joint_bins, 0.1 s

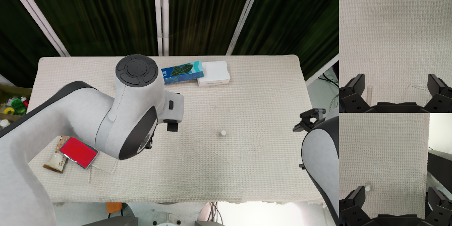R joints -5 -41 -9 -154 -5 113 34, 320 -330 304, 1 2 -100, -100 -3 -1, 85. L joints -8 -18 -19 -149 -6 133 23, 377 63 221, 3 1 -100, -100 1 -3, 85. Camera 172 -2 859, 37 2 -93, 6 -100 1

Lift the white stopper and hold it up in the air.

128 128 128 128 128 128 127 255 128 135 125 132 130 131 124 255
